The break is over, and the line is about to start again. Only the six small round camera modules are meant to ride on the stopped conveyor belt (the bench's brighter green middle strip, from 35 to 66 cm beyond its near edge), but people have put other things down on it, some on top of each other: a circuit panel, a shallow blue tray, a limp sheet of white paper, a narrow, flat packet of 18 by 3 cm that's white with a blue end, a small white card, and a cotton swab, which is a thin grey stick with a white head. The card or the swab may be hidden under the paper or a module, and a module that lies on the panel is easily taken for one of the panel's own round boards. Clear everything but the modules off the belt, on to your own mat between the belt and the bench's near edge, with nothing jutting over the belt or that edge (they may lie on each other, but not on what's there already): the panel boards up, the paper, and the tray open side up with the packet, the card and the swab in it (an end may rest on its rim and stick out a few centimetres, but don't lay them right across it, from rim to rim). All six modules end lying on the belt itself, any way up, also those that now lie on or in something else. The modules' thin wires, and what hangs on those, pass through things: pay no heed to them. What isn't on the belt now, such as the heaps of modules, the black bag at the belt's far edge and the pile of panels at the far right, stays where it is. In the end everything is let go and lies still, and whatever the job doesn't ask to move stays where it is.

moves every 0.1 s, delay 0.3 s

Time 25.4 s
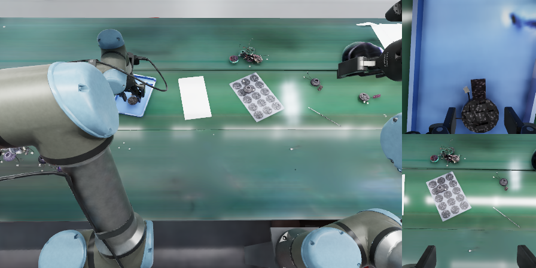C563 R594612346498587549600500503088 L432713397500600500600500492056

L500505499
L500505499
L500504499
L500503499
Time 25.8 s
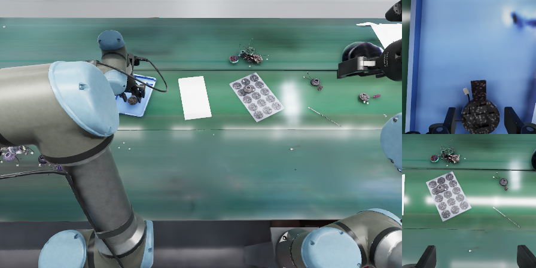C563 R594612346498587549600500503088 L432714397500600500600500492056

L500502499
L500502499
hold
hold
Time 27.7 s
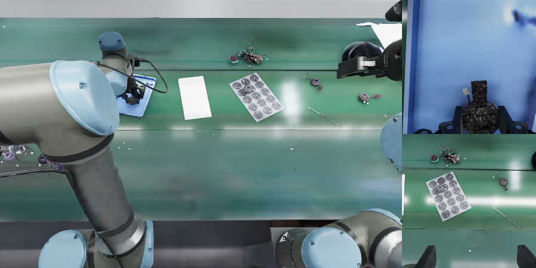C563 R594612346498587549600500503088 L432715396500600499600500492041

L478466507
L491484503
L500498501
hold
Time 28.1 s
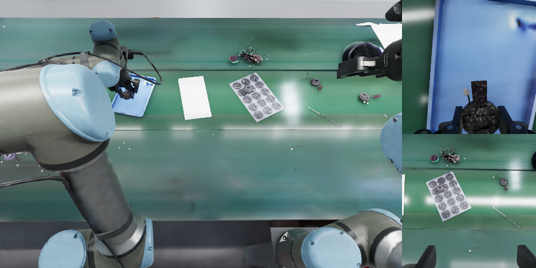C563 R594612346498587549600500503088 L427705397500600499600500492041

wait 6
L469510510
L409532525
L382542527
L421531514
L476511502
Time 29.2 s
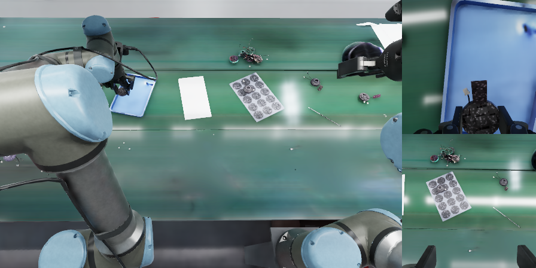C563 R594612346498587549600500503088 L419704400500600500600500492041

L500502500
L500502499
L501502499
L501502499
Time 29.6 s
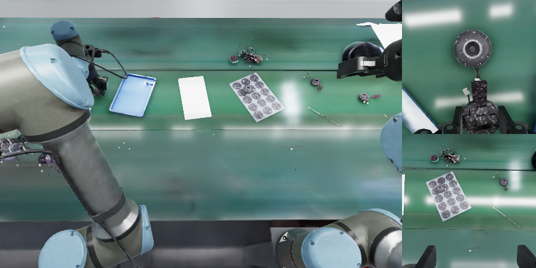C563 R594612346498587549600500503088 L394713405500600500600500492041

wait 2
L500502500
L500502500
L500503500
hold
L500502500
L500502500
L500503500
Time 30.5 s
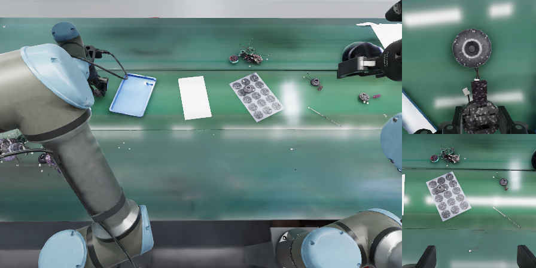C563 R594612346498587549600500503088 L394714405500600499600500492041

L500503500
L500503500
L500503500
L500503500
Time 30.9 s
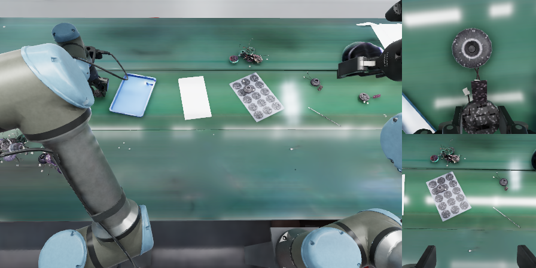C563 R594612346498587549600500503088 L394715405500600499600500492041

L500502500
hold
hold
hold
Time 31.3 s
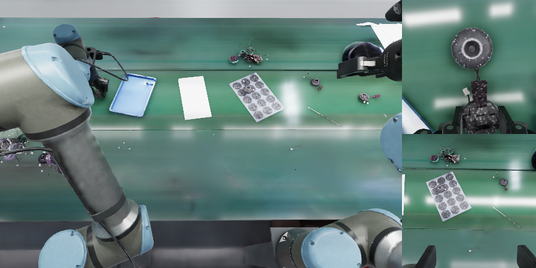C563 R594612346498587549600500503088 L394716405500600499600500492041

hold
L500500500500500500515
L500500500500500500515
L500500500500500500515
L500500500500500500507
L500491500
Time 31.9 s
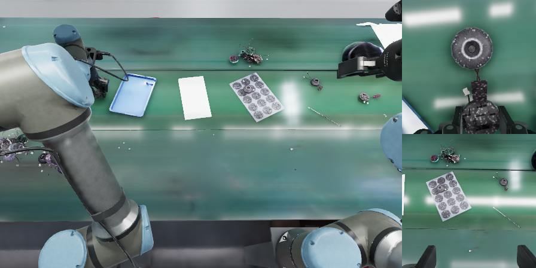C563 R594612346498587549600500503088 L394716405500600499600500492045

L500482500
L506474501
L512472502
L511481502
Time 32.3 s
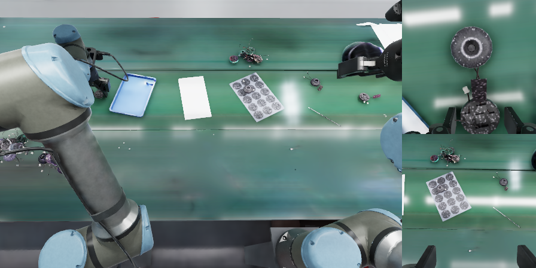C563 R594612346498587549600500503088 L395715405500600499600500492056

L504490501
L499497501
L499497501
L500497501
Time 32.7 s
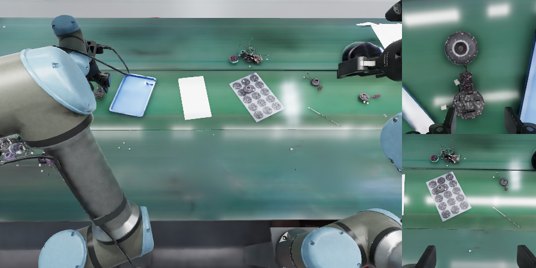C563 R594612346498587549600500503088 L398708405500600499600500492056

L500497501
L500498501
hold
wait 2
L516503505500504500500
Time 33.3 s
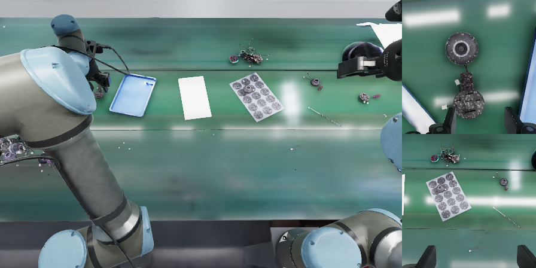C563 R594612346498587549600500503088 L398707405500600499600500492056

L548510513500511500500
L561513516500515499500
L541511509500510499500
L512505502500503500500
L500503499
L500502499
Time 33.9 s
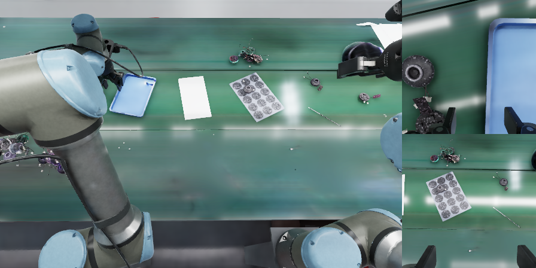C563 R594612346498587549600500503088 L412710409500600500598500480056

L500503499
L501503499
L501502499
hold
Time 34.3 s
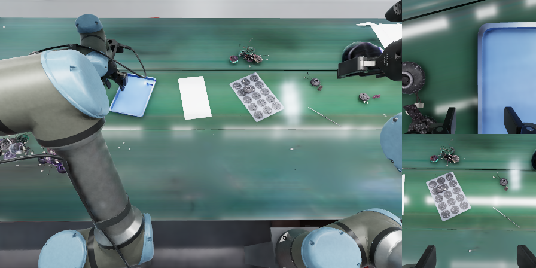C563 R594612346498587549600500503088 L414710410500600500598500479056

hold
hold
L500503500500500500472
L500504500500500500472
L500505500500500500472
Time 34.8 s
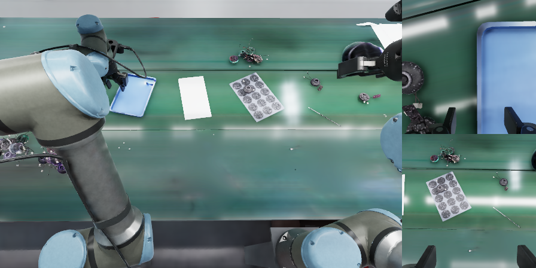C563 R594612346498587549600500503088 L414710410500600500598500479056

L500504500500500500488
L500504500
L500503500
L500502500
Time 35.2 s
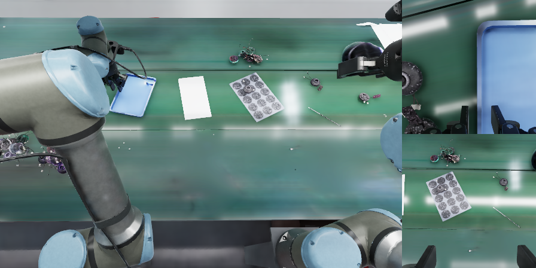C563 R594612346498587549600500503088 L414712409500600500598500479028

L500502500
L500503501
L500503501
L500503501
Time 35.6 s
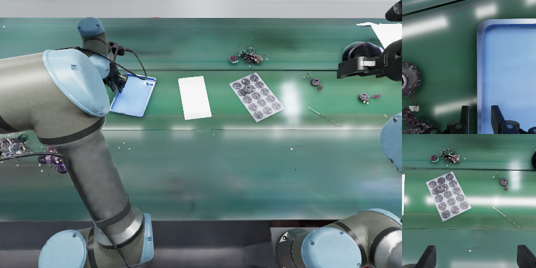C563 R594612346498587549600500503088 L414713409500600500598500479028

L500502501
L500502500
L500503500
L500503500
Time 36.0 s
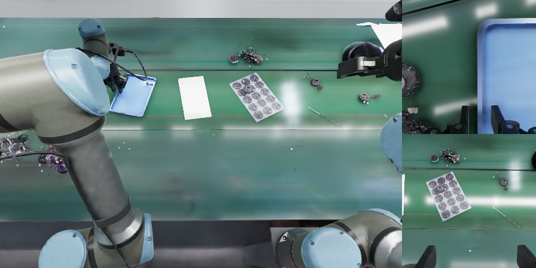C563 R594612346498587549600500503088 L414714409500600500598500479028

L500503501
hold
hold
hold
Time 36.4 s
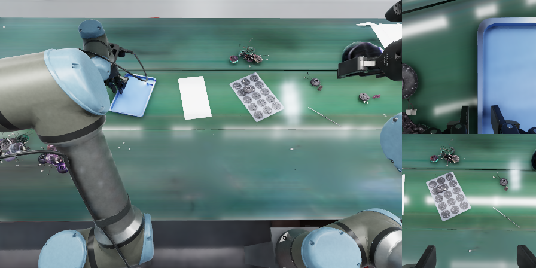C563 R594612346498587549600500503088 L414715409500600500598500479028

hold
L500499500500500500472
L500500500500500500472
L500500500500500500473
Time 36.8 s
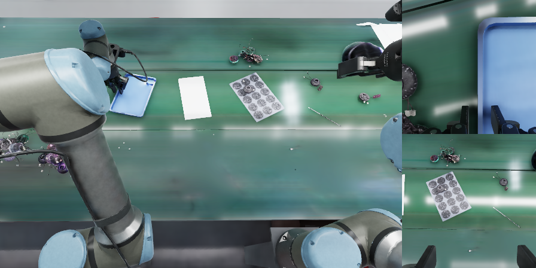C563 R594612346498587549600500503088 L414715409500600500598500479028

L500499500500500500488
L500500500500500500494
L500500500500500500494
L500499500500500500493
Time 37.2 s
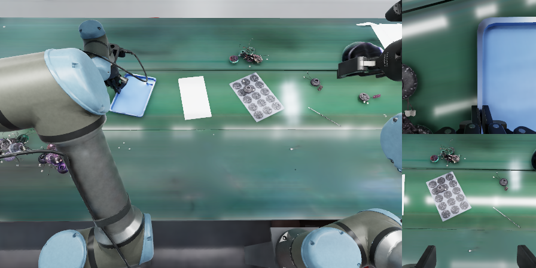C563 R594612346498587549600500503088 L414715409500600500598500479006

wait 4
L500495501
L500490501
L504476492
L508467483
L508474484
L504490493
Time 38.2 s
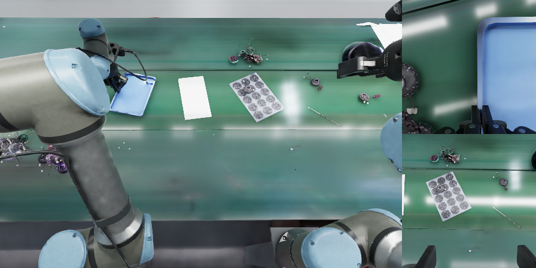C563 R594612346498587549600500503088 L414713409500600499598500479006

hold
hold
hold
L504501495
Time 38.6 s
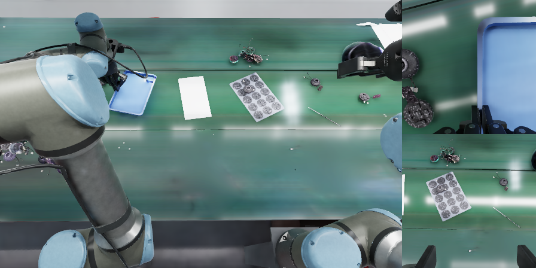C563 R594612346498587549600500503088 L416705405500600500598500479006

L514500483500498500493
L529498465500497500493
L542496446501495500493
L550497430501494500493
L553500416501492500493
L552504407500492500493
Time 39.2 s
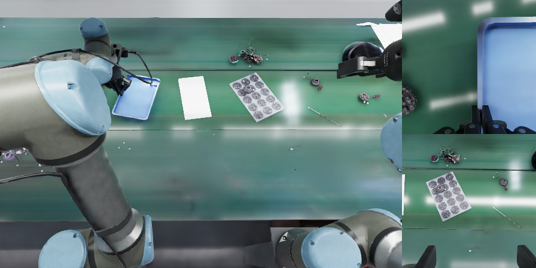C563 R594612346498587549600500503088 L423706397500600499598500481006

L548508401500492500493
L542511402500493500493
L534513407500493500493
L525513420500494500493
